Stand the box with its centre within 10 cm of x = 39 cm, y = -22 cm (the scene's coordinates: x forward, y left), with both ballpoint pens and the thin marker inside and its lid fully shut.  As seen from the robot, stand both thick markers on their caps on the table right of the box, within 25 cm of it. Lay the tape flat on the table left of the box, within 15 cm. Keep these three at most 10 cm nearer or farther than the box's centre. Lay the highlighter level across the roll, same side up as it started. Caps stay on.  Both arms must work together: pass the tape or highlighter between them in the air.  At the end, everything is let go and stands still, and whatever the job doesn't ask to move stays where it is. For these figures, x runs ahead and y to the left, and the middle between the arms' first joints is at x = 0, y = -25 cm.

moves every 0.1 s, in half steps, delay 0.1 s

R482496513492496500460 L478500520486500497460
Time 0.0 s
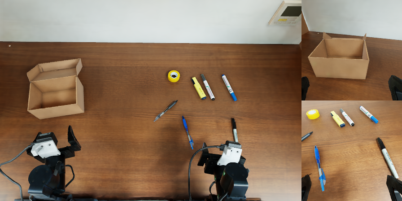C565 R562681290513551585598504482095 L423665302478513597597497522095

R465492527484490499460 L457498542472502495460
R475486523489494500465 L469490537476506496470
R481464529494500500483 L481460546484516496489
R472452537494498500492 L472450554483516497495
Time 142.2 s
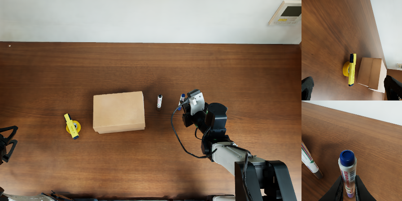C565 R534683336458541581589499546014 L384678301536550579541416534085

R491514486
R491508486
R491504486
R491504486
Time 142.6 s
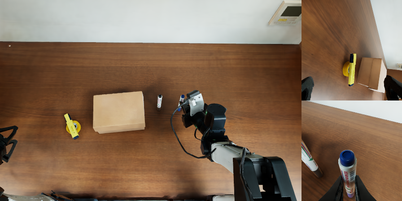C565 R534684335458541581589499546014 L384678301536550579541416534085

R491504486
R494502489
R496502490
R497502492
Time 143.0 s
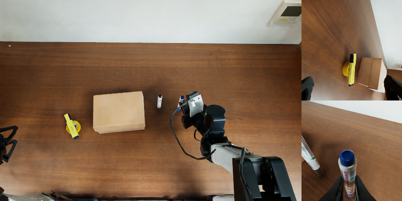C565 R533685335458541581588499547014 L384678301536550579541416534085

R497502494
R497502494
R499502496
hold
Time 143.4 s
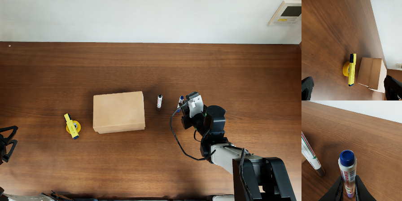C565 R533685334457541581588499547014 L384678301536550579541416534085

hold
hold
R500500500500500500540
R500500500500500500540
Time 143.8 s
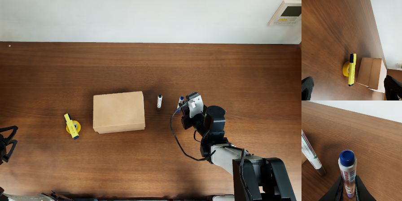C565 R533685334457541581588500547021 L384678301536550579541416534085

R500498503503500500540
R502492507504500499532
R502494507504500499524
R502494507503500500508
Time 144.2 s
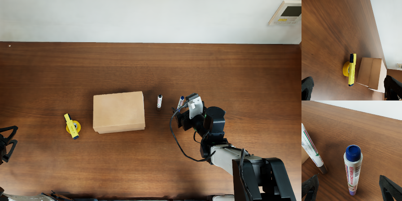C565 R533685333456542580588501548080 L384678301536550579541416534085

R503494506
R503496506
R503496506
R508490497
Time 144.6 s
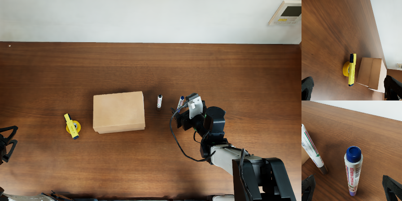C565 R532685333456541580588500548084 L384678301536550579541416534085

R514486486
R519472469
R526458456
R535444442
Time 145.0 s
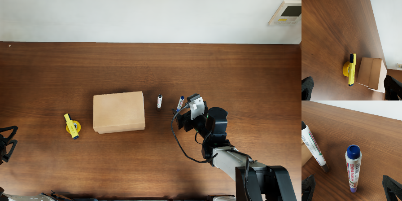C565 R534683330456542580588502548084 L384678301536550579541416534085

R536434434
R536420437507498496500
R532412444508496497500
R531398460510496496500
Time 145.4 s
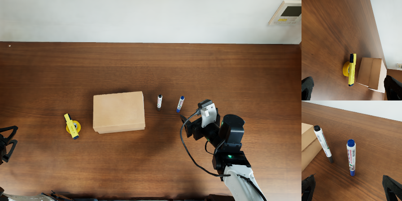C565 R540674319457544579589504546084 L384678301536550579541416534085

R531376480514494497500
R518398496518494496500
R507438501516494496500
R499474499508494497500
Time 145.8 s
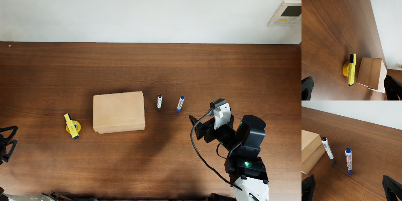C565 R545660315457542580589502546084 L384678301536550579541416534085

R501482499
R504482501
R504482501
R504484501
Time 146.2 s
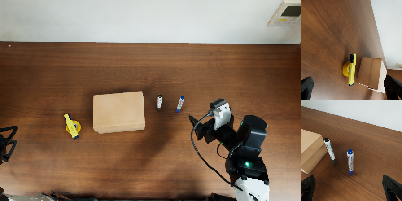C565 R544660315456541579588502548084 L384678301536550579541416534085

R501486501
R500492500
R500496500
hold
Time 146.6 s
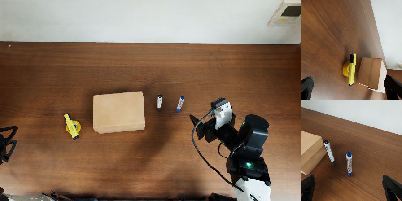C565 R545658315456540580588500548084 L384678301536550579541416534085

hold
hold
hold
hold
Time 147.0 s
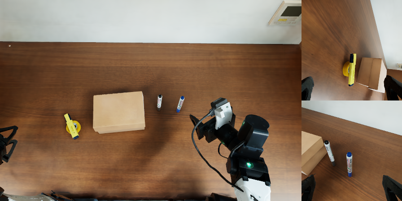C565 R545658315456540580588500548084 L384678301536550579541416534085

hold
hold
hold
hold
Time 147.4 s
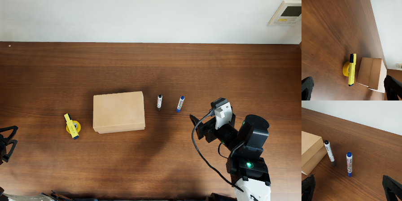C565 R545658315456540580588500548084 L384678301536550579541416534085

hold
hold
hold
hold
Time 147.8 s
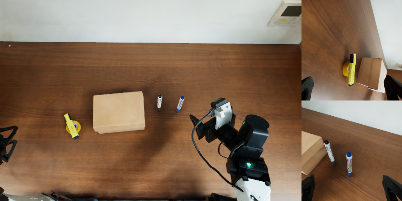C565 R545658315456540580588500548084 L384678301536550579541416534085

done
